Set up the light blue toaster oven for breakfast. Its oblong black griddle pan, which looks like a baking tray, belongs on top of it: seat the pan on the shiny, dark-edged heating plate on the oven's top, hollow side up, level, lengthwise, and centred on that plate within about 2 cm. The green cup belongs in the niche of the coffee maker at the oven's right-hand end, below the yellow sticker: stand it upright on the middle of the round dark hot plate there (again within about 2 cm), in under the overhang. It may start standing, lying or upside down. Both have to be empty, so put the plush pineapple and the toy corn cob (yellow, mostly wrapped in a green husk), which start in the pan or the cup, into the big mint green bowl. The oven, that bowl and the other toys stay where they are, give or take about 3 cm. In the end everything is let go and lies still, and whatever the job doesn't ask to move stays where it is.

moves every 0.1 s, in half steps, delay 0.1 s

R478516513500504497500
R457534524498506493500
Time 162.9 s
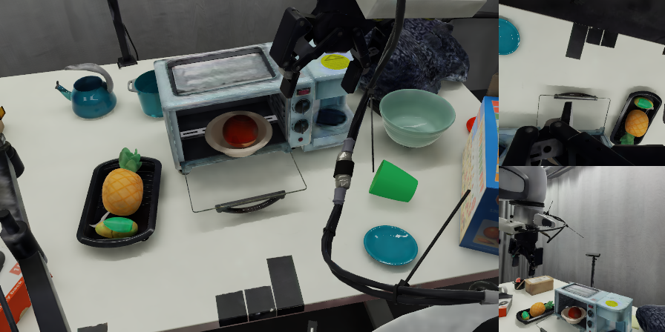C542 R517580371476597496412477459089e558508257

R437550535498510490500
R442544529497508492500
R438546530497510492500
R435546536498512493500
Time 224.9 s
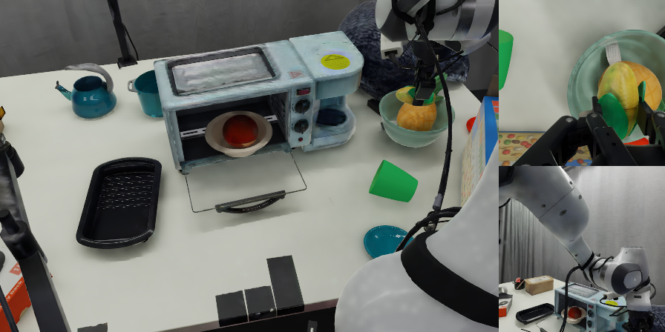C542 R584642457503599516520484597038e565523342

hold
hold
hold
R498498496
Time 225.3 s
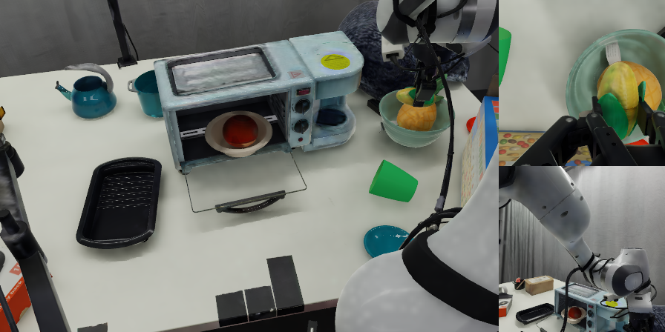C542 R584642458503599517518483597038e566523342

R498498496
R498498496
R501498496
R501498496
R500498497
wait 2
R500522497
R499542499
R500554500
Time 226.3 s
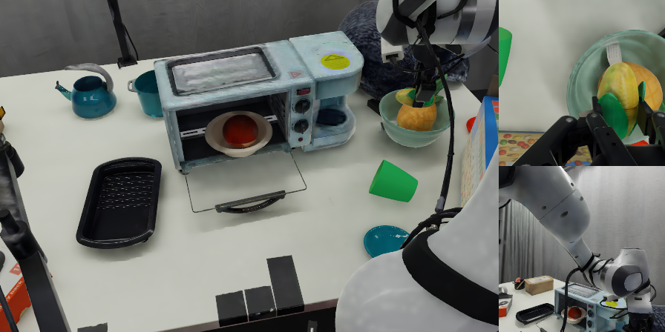C542 R584644457503599517517483597038e566524342

R503548503
R506546508
R506540508
R506536511
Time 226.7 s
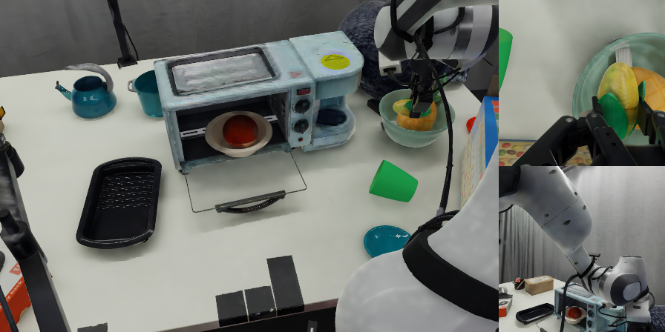C542 R584649456503599516517483597038e567525344

R505532510
R506530511
R505528512
R505528512
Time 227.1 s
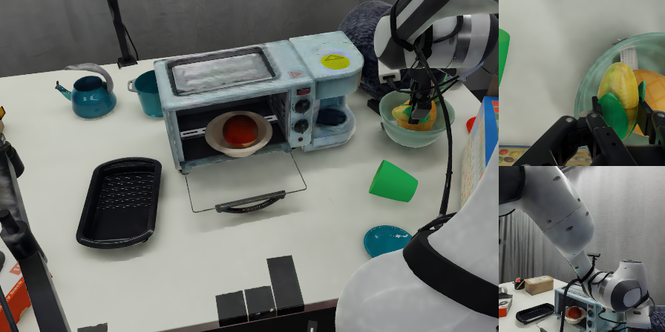C542 R584653456502599517517483597038e568527345

R505528512
R505524512
R505518512
R504512514
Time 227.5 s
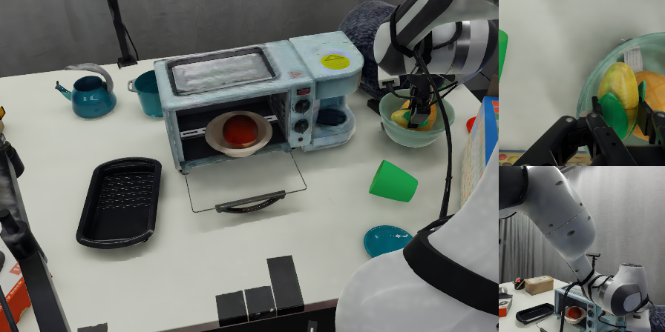C542 R584656456502599517517483597038e568528346

R504508514
R504508514
R504508514
R503506511
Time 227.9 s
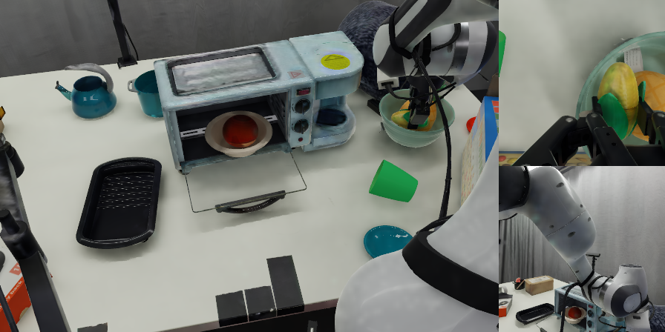C542 R584656456503599517517483597038e568529347

R503504508
R502502504
hold
hold
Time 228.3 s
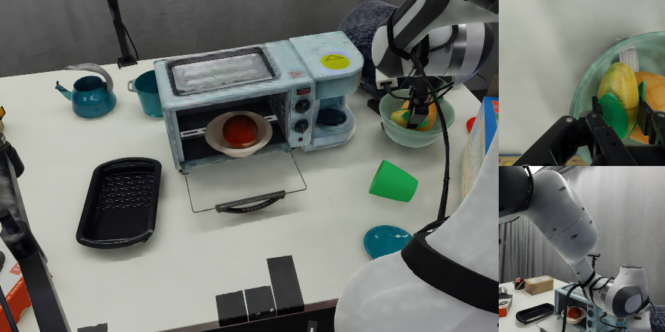C542 R584657458503599517518483597038e568530348

hold
R500498497
R500498497
R500498497
R500498497
R500498497
R498498496
R500498497499500501514
R498498496499500501511
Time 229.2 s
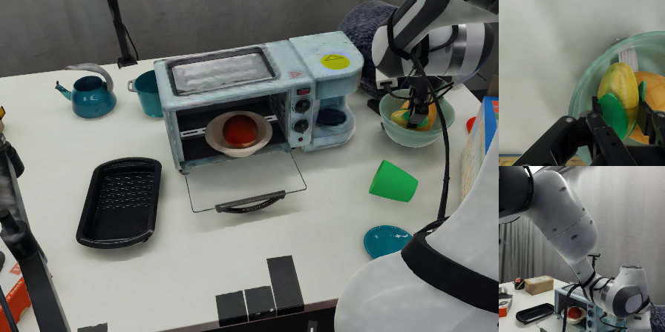C542 R585657458503599517518483597038e568530348

R500498497499500501511
R500498497500500500505
hold
hold
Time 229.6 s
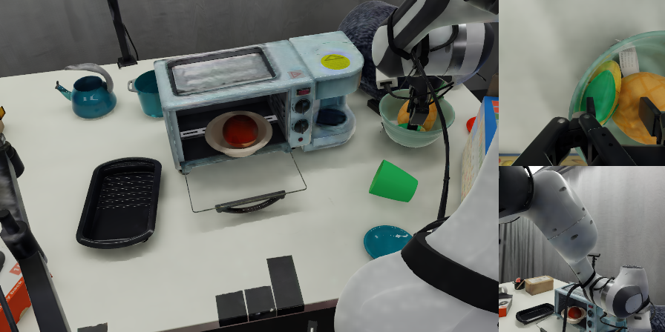C542 R585657458503599517518483597049e568530348

hold
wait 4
R500454492
R499412486
R500376467499500501540
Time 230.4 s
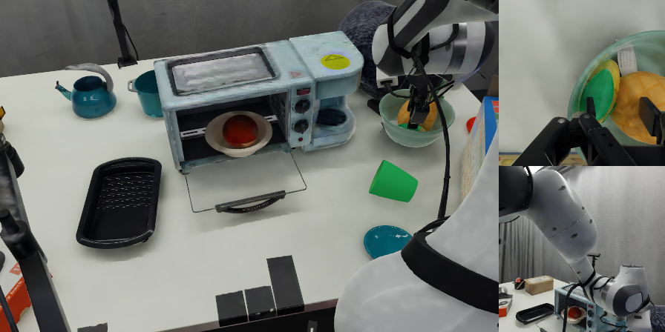C542 R585654458504598517518483597049e567528346

R497360449499500501540
R494398449499498504537
R492444458499498504528
R490486469499496504519
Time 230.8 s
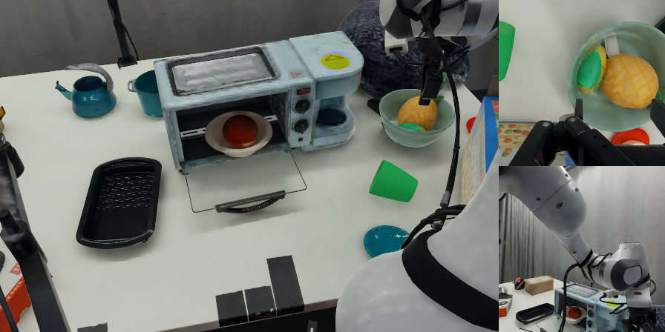C542 R586636455505598517519482597074e565520339

R490508481499496504511
R491514489499496504500
R493508493500496506500
R494504497
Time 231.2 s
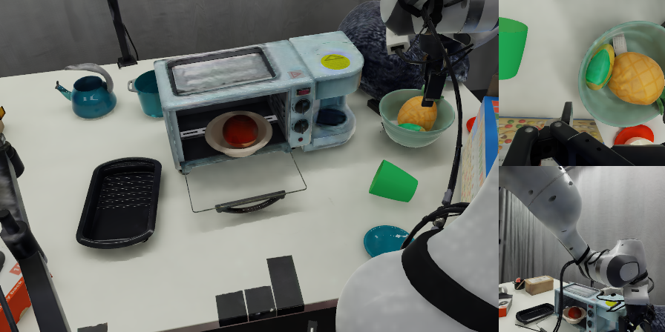C542 R585636452505599516519484597089e564518336

hold
R499498504
R499498504
R499498504
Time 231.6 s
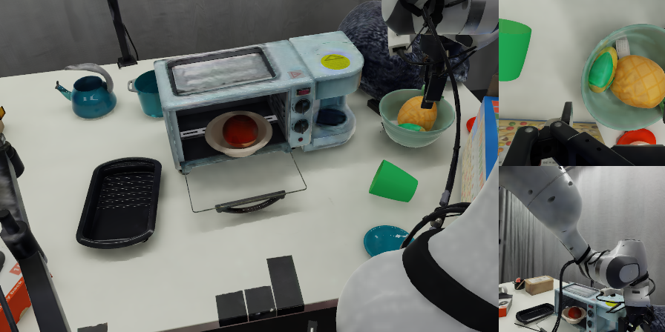C542 R585636452503599516518484597089e565518336

hold
hold
hold
hold
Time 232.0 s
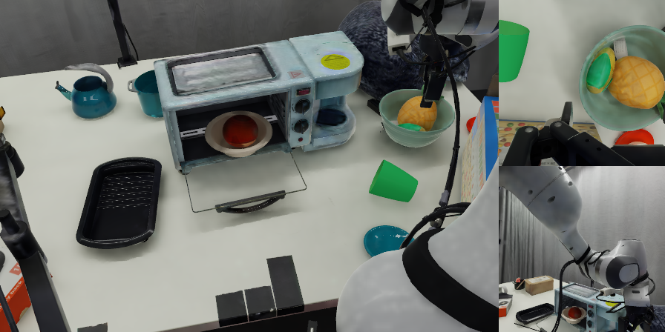C542 R585636452503599517518483597089e564518336

R497504497e496500502
R489514488497502497500e487498502
R479528476494506495500e473496503
R467542459492508490500e455492505
R456548447492512488500e441490503
R450550433492516485500e428484497
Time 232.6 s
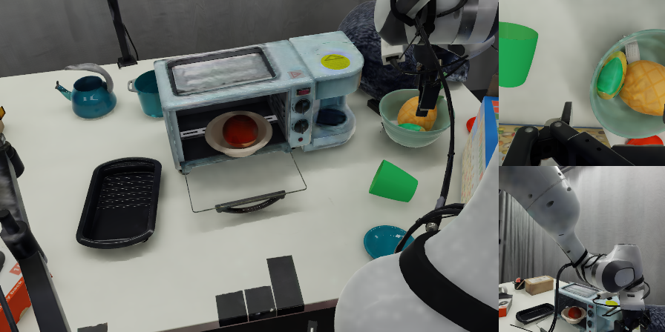C542 R582641449504599514518486597089e561518337

R451544423492520485500e421480489
R454536416493522483500e418478480
R458526412498524485500e421476472
R461518411501524484500e424474464
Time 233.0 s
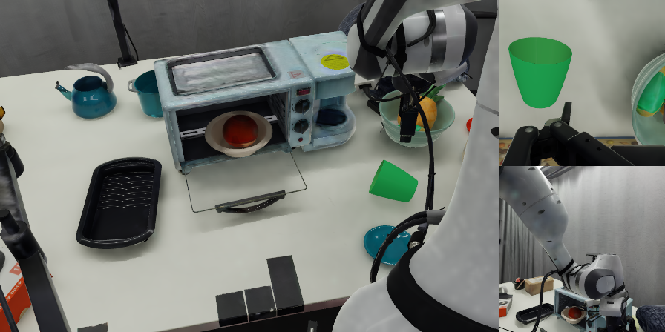C542 R575650438512599508524489596089e551516337

R464510414504524487500e431474460
R467504420504522490500e441474458
R471500428505522491500e452476457
R474496439505520494500e463480461
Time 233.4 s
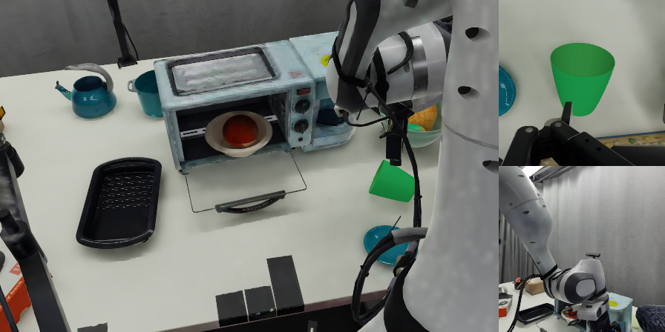C542 R570653425520598507533487593089e541514333

R479494454507516495500e473482465
R486490471505510497500e482486473
R491488486504508498500e490490481
R496486499504504498500
